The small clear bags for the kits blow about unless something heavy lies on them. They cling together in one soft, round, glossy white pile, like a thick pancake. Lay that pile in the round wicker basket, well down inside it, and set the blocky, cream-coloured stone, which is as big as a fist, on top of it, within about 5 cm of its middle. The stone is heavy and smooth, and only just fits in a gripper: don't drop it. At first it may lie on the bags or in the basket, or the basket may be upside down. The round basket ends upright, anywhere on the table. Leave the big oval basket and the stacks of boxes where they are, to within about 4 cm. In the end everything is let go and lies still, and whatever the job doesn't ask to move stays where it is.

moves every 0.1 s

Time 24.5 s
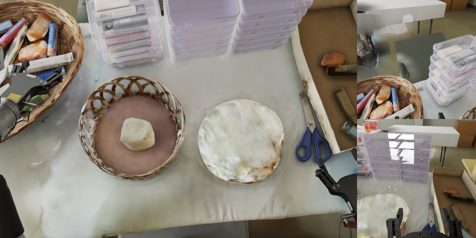C577 R584708279473527592596500528070e578660147 L422707328522556580597496476071e424698203

L514505492493511501500
L528509485485522502500
L529510484483525505500
L528510484484525507500
L529512483484525508500
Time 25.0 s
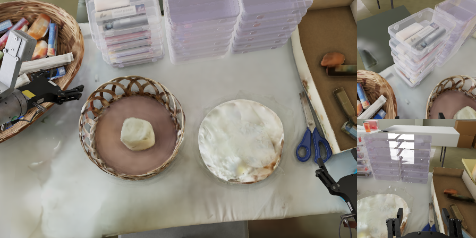C577 R584708279473527592596500528070e578660147 L435711321543573553584491446071e406689209

L528513483484525509500
L528513484485525511500
L527513485487525512500e476456547
L527513485488525513500e486458550
L523514485489525514500
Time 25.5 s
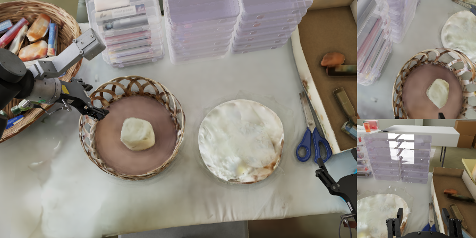C577 R584708279473527592596500528070e578660147 L451719311543590510554484417071e391669230

L526514486490526514500
L527515487491526515500e512455559
L523517488492526517500
L521519490494526518500
L522529488496522515500
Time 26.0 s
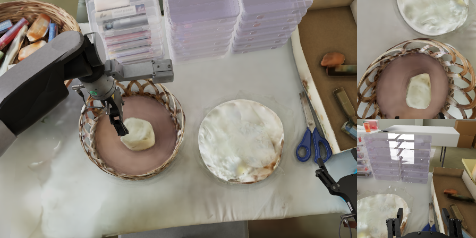C577 R584708279473527592596500528070e578660147 L466730302512597479513477403071e401651259

L520539487497518512500
L512527490498509506500e522500517
L504509495499502502500e507495507
L496499503
L499499501
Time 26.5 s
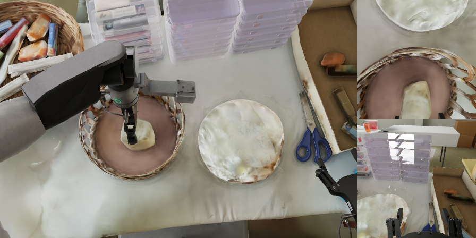C577 R584708279473527592596500528070e578660147 L470739299501597476504476403071e410650266

hold
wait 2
L507508500500501500500
L514516500500502500500
L513520497
L507519496e510500506
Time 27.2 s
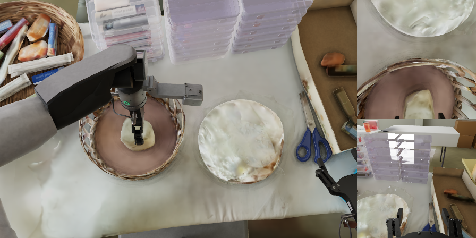C577 R584708279473527592596500528070e578660147 L475744299501597476503476403071e413653267

L503513497e506493506
L499509499
L499509499
L500511497
L500508497e504495504
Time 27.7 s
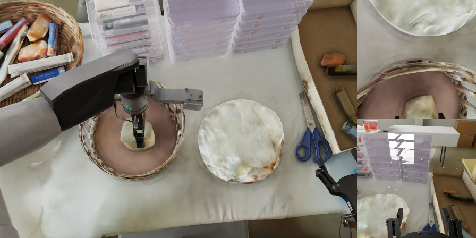C577 R584708279473527592596500528070e578660147 L475749297501597476503476403071e415652269

L501506497e504492505
L498505500
L500506499
L501507498
L501508497
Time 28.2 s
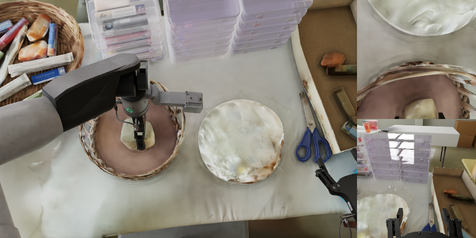C577 R584708279473527592596500528070e578660147 L475752297500597476503476403071e416651269

L500505498
L500502499e502497502
L501501499500501500460e502496502
L500500501500501500460
L500500500500500500460
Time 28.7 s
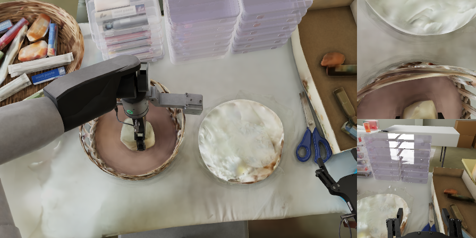C577 R584708279473527592596500528070e578660147 L475753297500597476502476403068e416651270

L500500500500500500460
L501500500500500500460
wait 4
R492504503499492500500 L499485500
R484507506499484499500 L497470499
R490505506500489499500 L498474501
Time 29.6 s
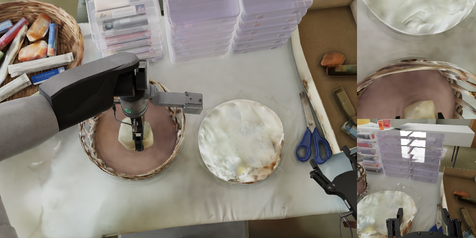C577 R580710280462529588592500540070e584661150 L474747296500597476502476403068e414647270

R490505507500489497500 L496474502501497500490
R484508507499484496500 L492469498500494500490
R489504506500489497500 L495475500500496499490e490478498
R490505506500489495500 L492476500501495499490e487477496
R484508506499485493500 L485471498501492500490
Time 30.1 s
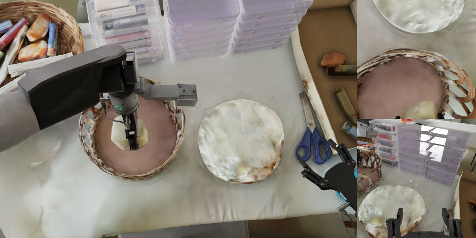C577 R573713282445533577580495559070e594664157 L470735294502597475511475404068e408639268

R489504506499490495500 L488478499501494500490
R490504506499490494479 L487479498501494500490
R485508506499487490479 L482475494500492500490
R490504506500491493487 L486481498500494499490e485481489
R489504505499491493488 L484483497501494499490e485481487
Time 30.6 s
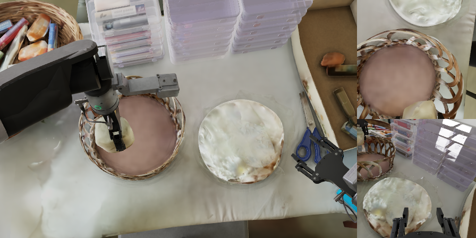C577 R568717284437542566567486573049e604664165 L463726292505597476522475406068e400632261

R486507505497488489490 L475480494501492500490
R489502505499491492493 L481485496500493500490
R489502505499491492500 L481488494500493500490
R486507505497489488500 L474487490500492499490
R489502505499492492500 L479490494500493499490e486487481
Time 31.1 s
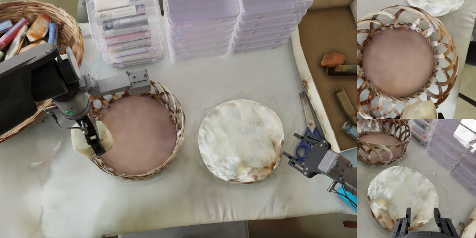C577 R562720286436556552551480584041e613662174 L451719288508597477535475410068e391628251

R489502505498492492500 L479492494501493500490e487488481
R488507505496490487500 L472492492501492500490
R490501505499492491500 L479495494500494500490
R490501505498492491500 L479498494500494500490
R489506504496491487500 L473499490500492500490
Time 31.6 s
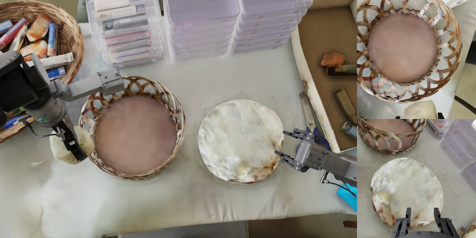C577 R558724288442571540535477591041e620659186 L440718285510597478545476414068e385625241

R490501505498492491500 L478499493500493500490
R490502505498492491500 L480502493500493499490
R490506505496491487500 L473506491500492499490
R492501505498493491500 L479506493500493500490e493498481
R492500506498492491500 L482508494500493499490
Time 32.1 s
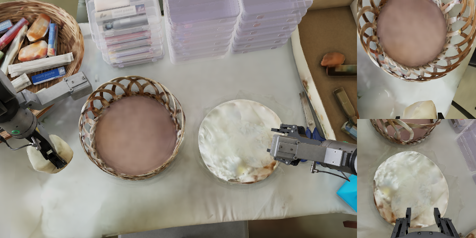C577 R553726289450582528518479596041e626654203 L428721281513597479556475421068e380626230

R490505505495491487500 L476513494501492499490
R494499509499493491500 L480511494500493500490
R490496513500493492500 L484515494500493500490
R491504507496491487500 L482522494500492500490
R488498509498494494500 L485517494499494500490
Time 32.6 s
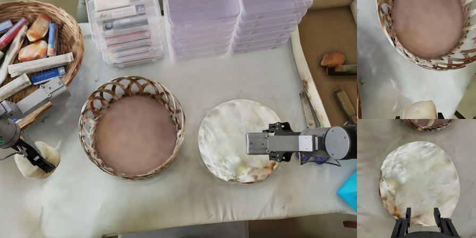C577 R550729290466593515500484599041e624661218 L418729278515597482565476428068e378629224

R488497511499494494500 L490518495499495499490
R492504506496492490500 L492522497501495499490
R488501507497493493500e491503533 L490522496500495500490
R490501508497493492500e491497536 L495518496
R493503508497491489500 L497516498
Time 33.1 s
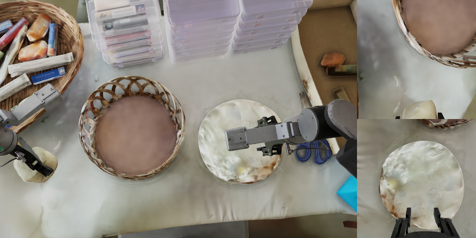C577 R546732291480598504485493599041e618664233 L414738277517597483570476432068e378630224

R491501508498492492500 L499512499
R490502506498494495500 L500509499
R494504506499496496500 L500507500
R495504505499497496500 L500505499
R496504504499497496500e495491517 L500504500
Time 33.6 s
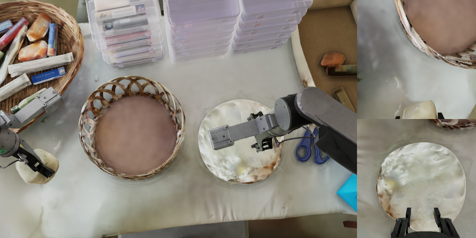C577 R543734293489599499476498597041e614663244 L414743276517597483570476432068e378631225

R495503504499497497500 L500505500
R496503505500497497500 L500505500
R496504503499497497500 L500505499
R497502502e497492510 L500502500
R499499502
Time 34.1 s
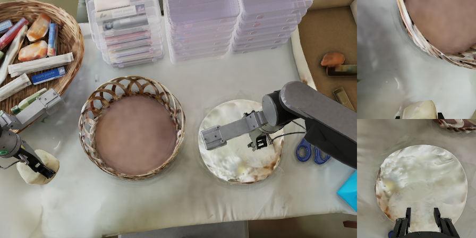C577 R541736294493600497472501596041e611660250 L414745276517597483570476433068e379632226

R501498502
hold
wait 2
R499511501
R499520501
R498522498
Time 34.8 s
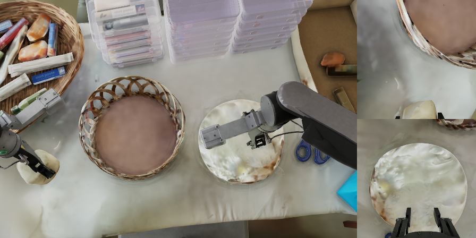C577 R541740295494600498472500596041e610661251 L414745276517597483570476433068e379632226

R498518498e498496506
R498515498e499492507
R502510502
R500507501
R499507500
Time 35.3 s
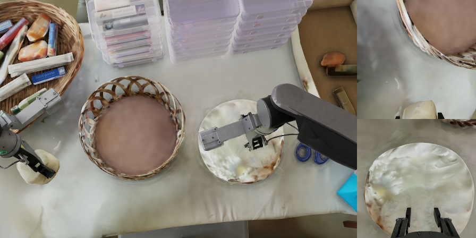C577 R541746295494600498472500596041e610660253 L414744276517597483570476433068e379632226

R499508499e499494505
R499508498e499493506
R501506502
R500504502
R499502500
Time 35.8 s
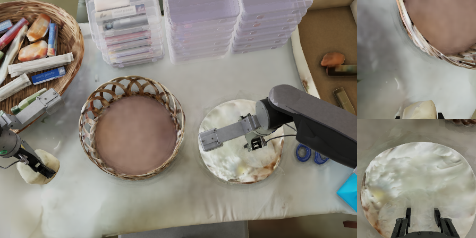C577 R541749295494600498472500596041e609659254 L414744276517597483570476433068e379632226

R499501499
R499501499
hold
R499501499
hold
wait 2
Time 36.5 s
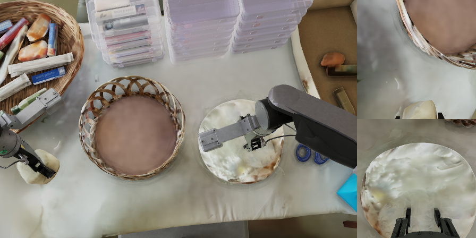C577 R541749295494600498472500596041e609659254 L414744276517597483570476433068e379632226

R499502500
hold
hold
hold
R500506499
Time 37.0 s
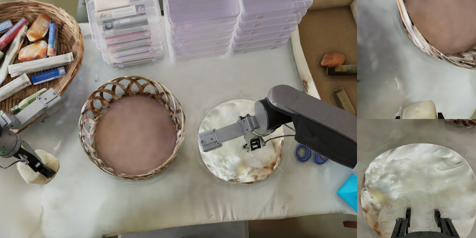C577 R540749295494600498472501596041e609659254 L414744276517597483570476433068e379632226

R500508499
R500506499
R500503500
R500503500
R500502500
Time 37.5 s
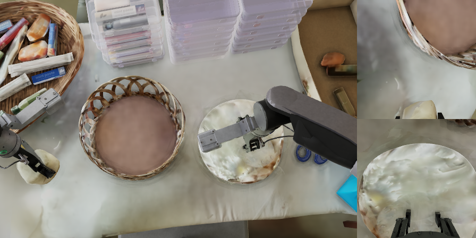C577 R540751295494600497472501596041e608660254 L414744276517597483570476433068e379632226

R501501500501501500460
R501501500501501500460
R501502499500500499472
R501500500500500499491
R500499500500500500492
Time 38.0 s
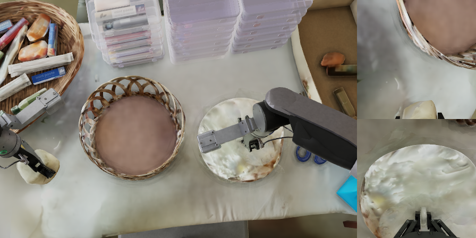C577 R540752295494600498472500596009e608660254 L414744276517597483570476433068e379632226

R500499500500500500492
hold
R500500501
R500501500
R500503500
R500500500
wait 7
R500481500500499501492
R499461500500497502492
R495448504500495504492
R491445505499494505492
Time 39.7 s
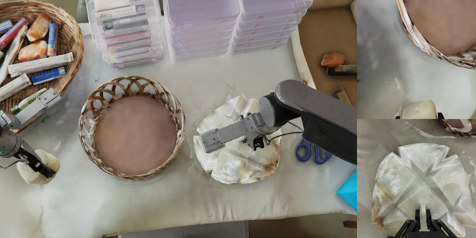C577 R539737293491599494467502594009e611654254 L414744276517597483570476433068e379632226

R485442507499491507492e503471509
R479440507499488508492e500470513
R478439509499487508492
R475440508498487509492
R469450510498489508492
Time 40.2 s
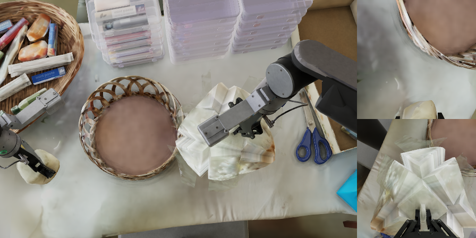C577 R527709293478596484448502585009e609641261 L414744276517597483570476433068e379632226

R465459512500490506492
R454473511500493504492
R446484511500495502492e459484532
R439493509499495502492e451488532
R438497511499496502492
